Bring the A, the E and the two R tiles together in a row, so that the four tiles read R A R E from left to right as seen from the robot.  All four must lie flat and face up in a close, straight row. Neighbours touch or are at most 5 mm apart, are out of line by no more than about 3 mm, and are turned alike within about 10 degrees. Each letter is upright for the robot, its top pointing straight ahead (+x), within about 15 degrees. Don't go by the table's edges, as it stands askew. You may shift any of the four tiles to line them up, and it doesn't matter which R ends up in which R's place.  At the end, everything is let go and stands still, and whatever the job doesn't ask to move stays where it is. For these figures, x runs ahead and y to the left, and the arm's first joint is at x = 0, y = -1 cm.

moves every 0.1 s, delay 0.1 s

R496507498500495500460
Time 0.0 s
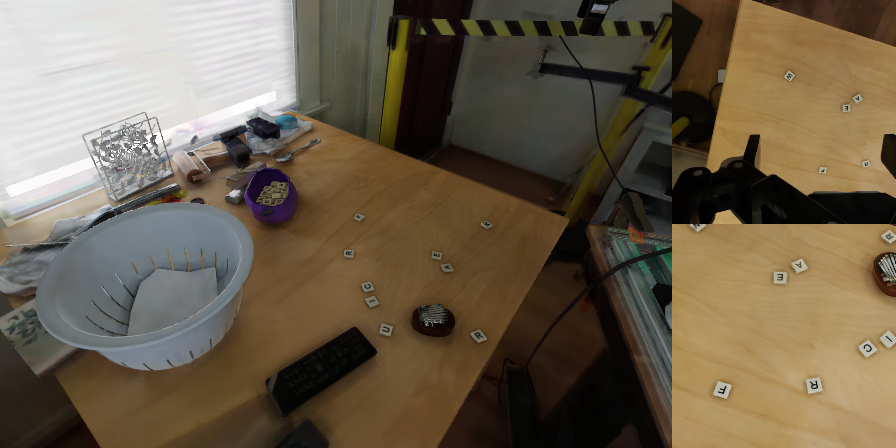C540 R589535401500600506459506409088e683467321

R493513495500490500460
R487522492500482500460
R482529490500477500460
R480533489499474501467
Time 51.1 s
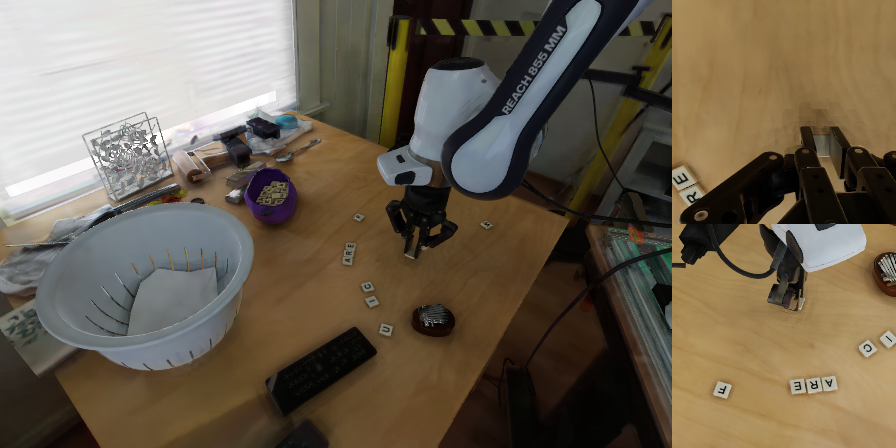C540 R538630386497600501585503447018e598473351

R499507503500496497490
R500506501500497498490
R500504501500498498490
R500502502
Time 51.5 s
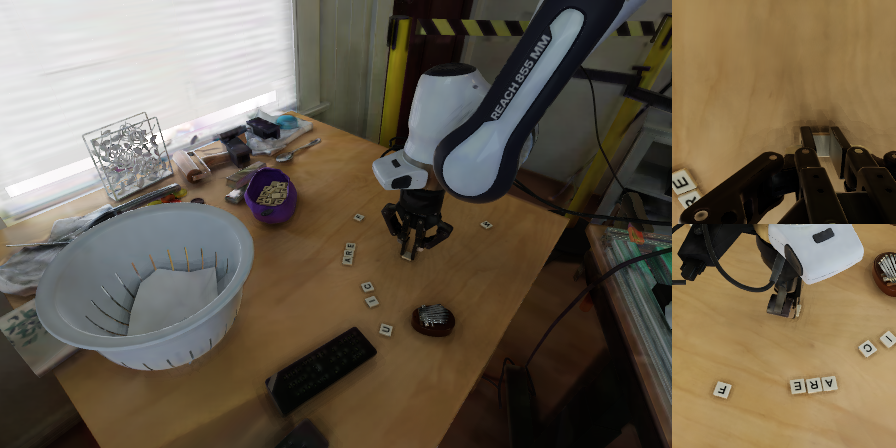C540 R538632386499600500586501449018e597475352

R499501502500498499516
R499500503500498499516
R500499503500498499516
R500498503500499499509
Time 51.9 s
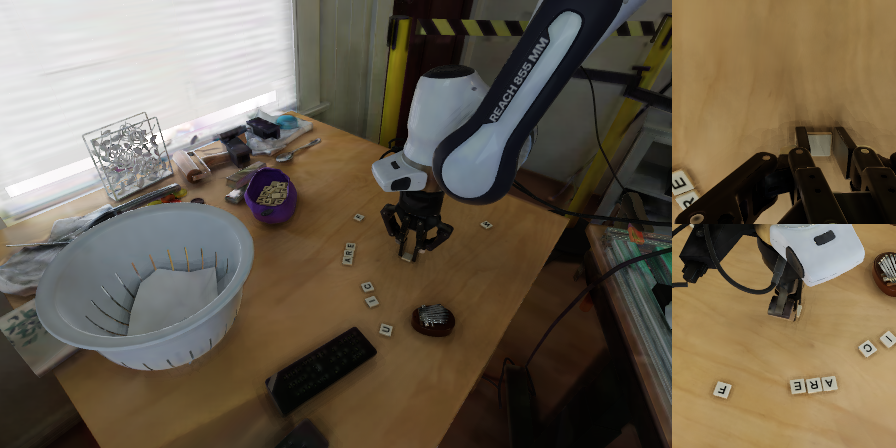C540 R538633386499600501586501449033e596475352

R500494502504499496500
R501489502508500494500
R501487500514501490500
R501486497518502489500
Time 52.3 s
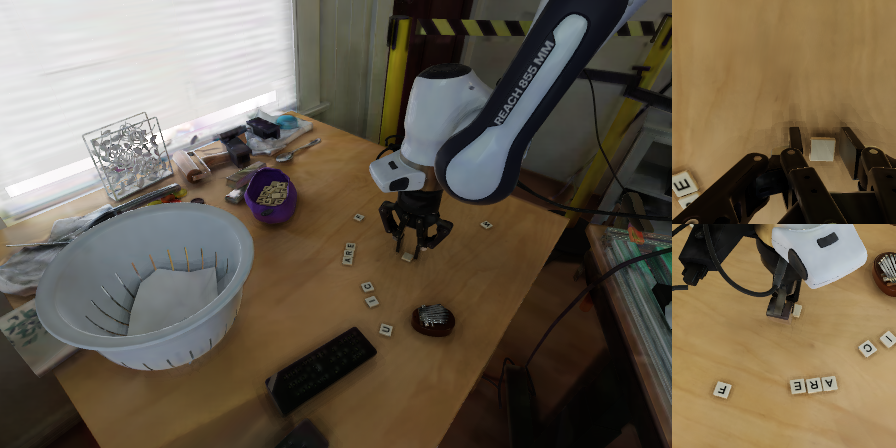C540 R538631388503600507588501452034e596475348

R500488495520502488500
R500491496522503488500
R500494500523503487500
R500496504524503487500e482517454
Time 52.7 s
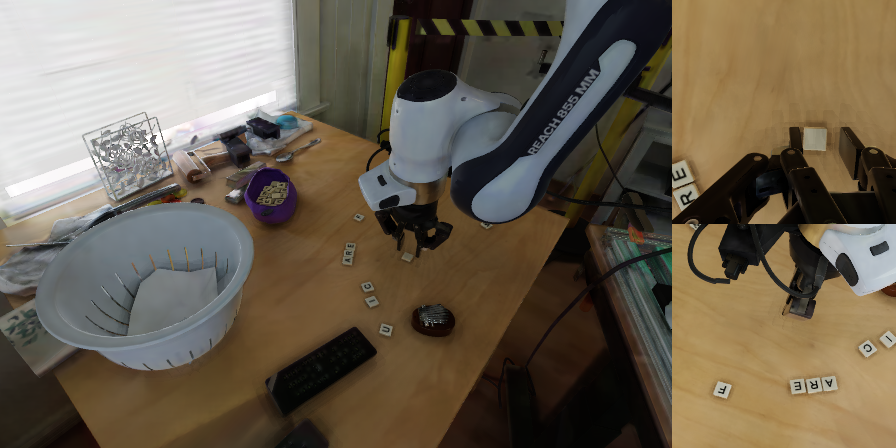C540 R538628385514596526588500453034e593476336

R499498506525503487500e481522456
R498498507526503488500
R498498508526503488500
R497497508526502488500
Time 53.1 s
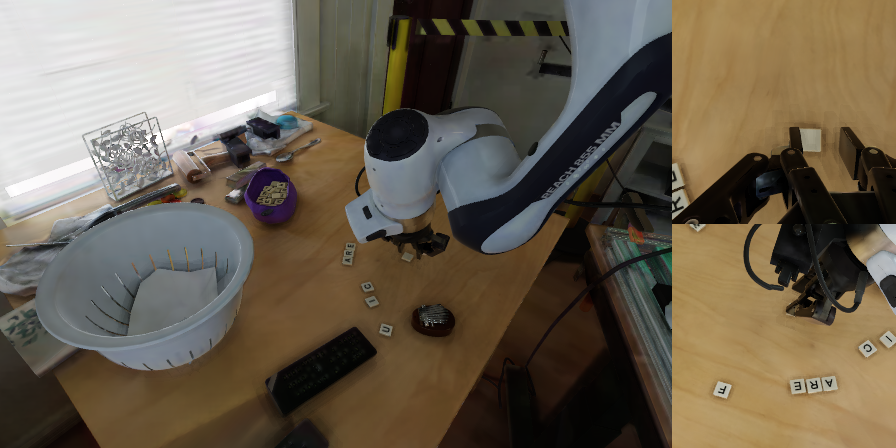C540 R538628385527585545588498452034e588482324

R497497507527502488500
R496497507527502489500
R495497507527501489500
R494497507526501490500
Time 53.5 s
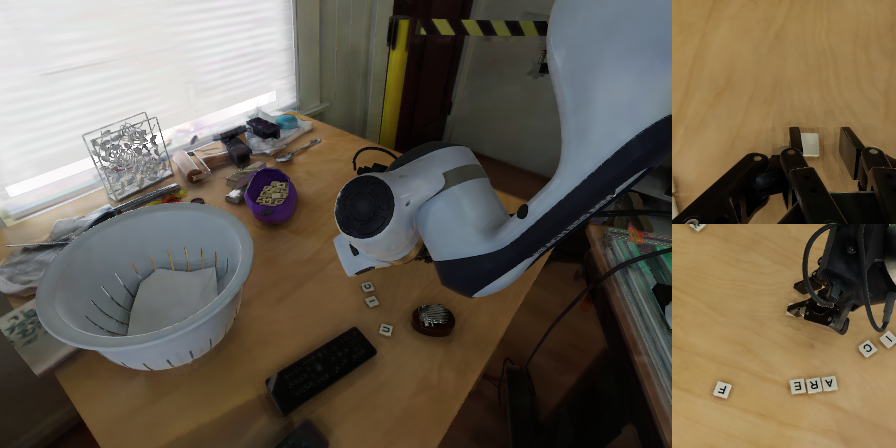C540 R539629384537569562587497451034e583491313

R494496508523501492500
R494495507521501493500
R495494507515501496500
R495493506511501499500
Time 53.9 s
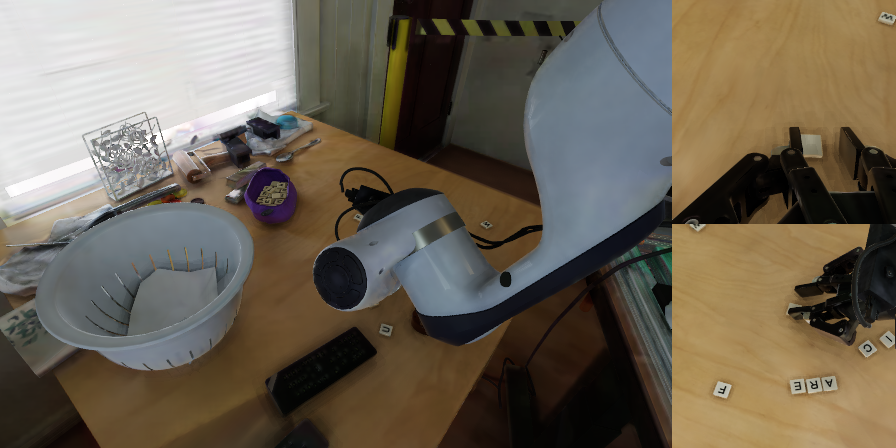C540 R538630385542554573587497451034e580500305

R496492505507501501500
R498490504505501501500
R499489503505501501500
R499489503505501501500
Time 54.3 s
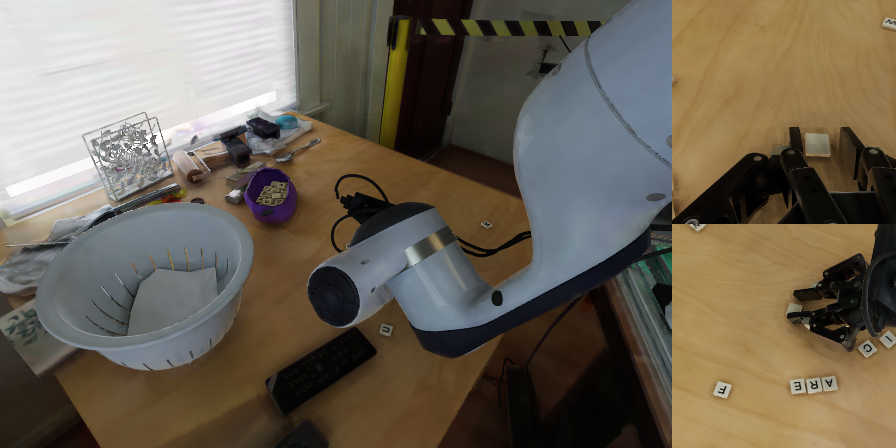C540 R537630386543552574587498451034e579504304

R500491502504501502500
R500494500
R501497499
R502499499
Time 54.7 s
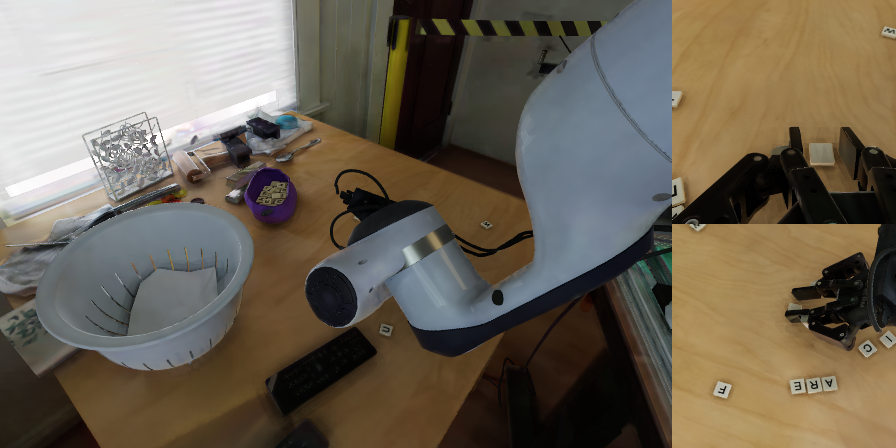C540 R537628386542550576587501451034e579503303

R502500500
R502501501
R502501501
R502501500
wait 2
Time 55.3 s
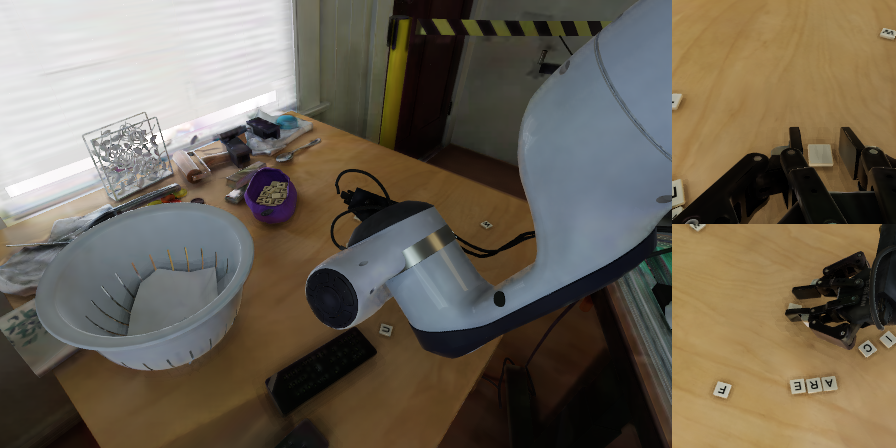C540 R537628386542549576587501451034e579503303

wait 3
R500503498499501500500
R500505497499502500500
R500507497
R500508497
R500509497
R500510498
R500511498
R500511498
R499511498
R499512498
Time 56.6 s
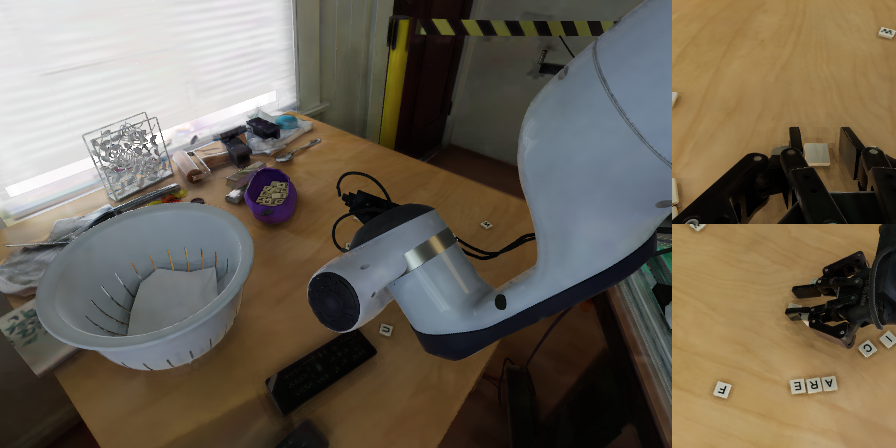C540 R538628386543549576587501451034e579504302

R498511498
R498510498
R497510499
R497509499
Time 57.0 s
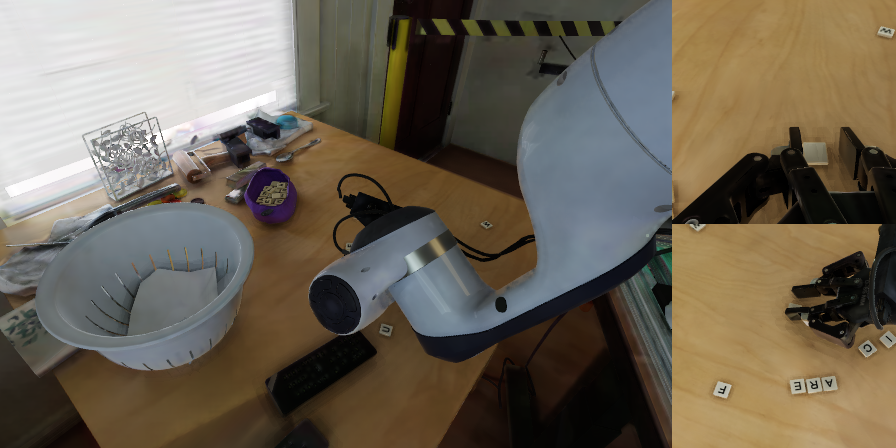C540 R538629386543549576587501450034e579505303

R497509499
R497508499
R497506499
R498504500
R499502499
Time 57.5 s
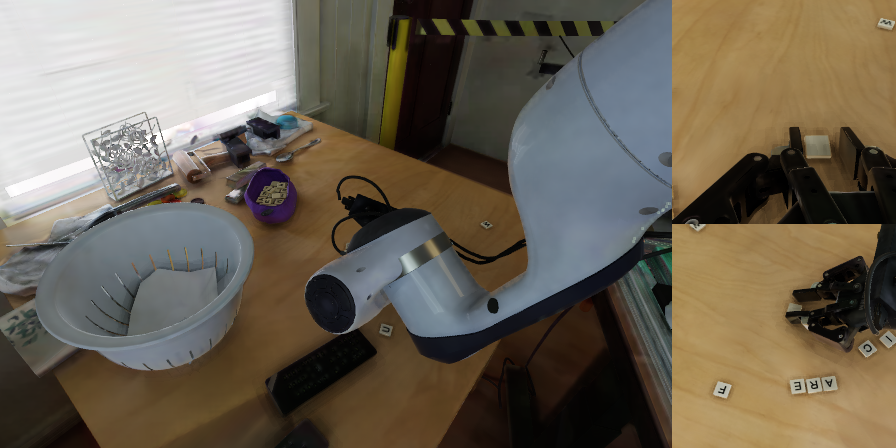C540 R538631386544550575586501449034e578505303

R500500500
hold
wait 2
R500500500500500500466
R500500500500500499466
